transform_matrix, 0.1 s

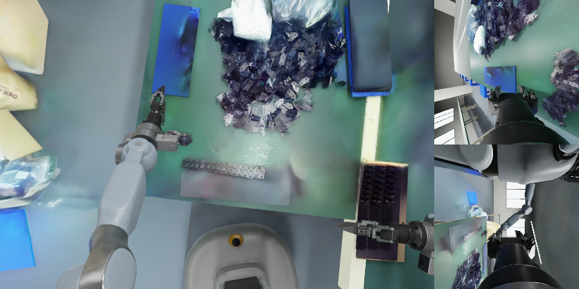R 313 -275 290, 27 96 0, 0 0 100, 45. L 783 154 54, 70 -21 -68, -65 21 -73, 66. Camera 526 9 1080, 6 -1 -100, -17 -99 0
right matrix: -0.962 0.004 0.274 0.313 0.274 0.001 0.962 -0.275 0.004 1.000 -0.002 0.290; gripper: 0.045
left matrix: -0.294 -0.647 0.704 0.783 -0.956 0.206 -0.210 0.154 -0.009 -0.734 -0.679 0.054; gripper: 0.066

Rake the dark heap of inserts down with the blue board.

right matrix: -0.962 0.004 0.273 0.313 0.273 0.001 0.962 -0.275 0.003 1.000 -0.002 0.289; gripper: 0.046
left matrix: -0.295 -0.643 0.706 0.757 -0.955 0.198 -0.219 0.156 0.001 -0.740 -0.673 0.107
